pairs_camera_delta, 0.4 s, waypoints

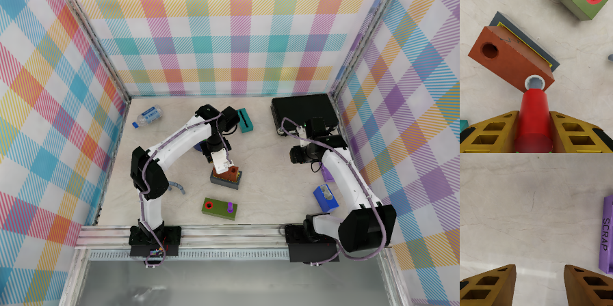R 279 14 909, -4 14 99, 99 -12 5, 39. L -51 21 894, 1 52 85, -92 33 -19, 23. Camera 967, -1 -50 -87

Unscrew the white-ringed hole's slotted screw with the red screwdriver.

R: position x=+0 y=+0 z=+0 rotation rx=+0.0 ry=-0.1 rz=+0.0 grip=+1 | L: position x=+0 y=+9 z=+16 rotation rx=+0.1 ry=+0.3 rz=-0.2 grip=-23
